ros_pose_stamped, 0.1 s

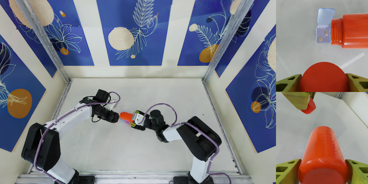R 336 11 91, 45 83 -32, 86 -31 40, 52. L 335 136 104, 23 -31 -92, -44 -88 18, 50. Camera -73 -30 860, 63 1 -78, 0 -100 -1
right_pose: {position: {x: 0.3362, y: 0.0111, z: 0.0907}, orientation: {x: -0.592, y: -0.557, z: -0.554, w: 0.181}}
right_gripper: {position: 0.0520}
left_pose: {position: {x: 0.3350, y: 0.1363, z: 0.1042}, orientation: {x: 0.958, y: -0.210, z: 0.147, w: 0.128}}
left_gripper: {position: 0.0497}

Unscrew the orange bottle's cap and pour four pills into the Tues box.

right_gripper: {position: 0.0420}
left_pose: {position: {x: 0.3350, y: 0.1363, z: 0.1042}, orientation: {x: 0.958, y: -0.210, z: 0.146, w: 0.128}}
left_gripper: {position: 0.0387}
